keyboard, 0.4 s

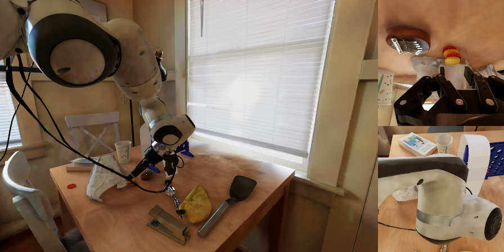R -240 380 720, -72 69 8, -12 -1 -99, 44. Camera 434, 0 23 97, 100 0 0

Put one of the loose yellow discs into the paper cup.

> a4 f7 x1
